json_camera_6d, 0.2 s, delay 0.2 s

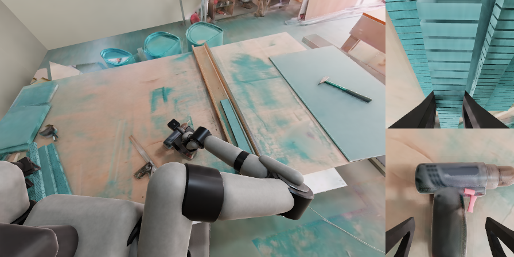R -60 59 741, -38 12 92, 64 -68 36, 78. L -801 210 738, -9 31 95, -78 56 -26, 26. Camera 733, -9 -53 -84
{"right": {"position": [-0.060, 0.059, 0.741], "rotation": [-0.661, -0.728, -0.183, 0.644, -0.676, 0.358], "gripper": 0.078}, "left": {"position": [-0.801, 0.210, 0.738], "rotation": [0.615, 0.765, -0.192, -0.783, 0.564, -0.262], "gripper": 0.026}}

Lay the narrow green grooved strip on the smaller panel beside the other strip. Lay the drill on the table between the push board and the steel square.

{"right": {"position": [-0.060, 0.059, 0.741], "rotation": [-0.662, -0.728, -0.179, 0.645, -0.675, 0.358], "gripper": 0.080}, "left": {"position": [-0.801, 0.214, 0.739], "rotation": [0.617, 0.763, -0.195, -0.781, 0.563, -0.269], "gripper": 0.012}}
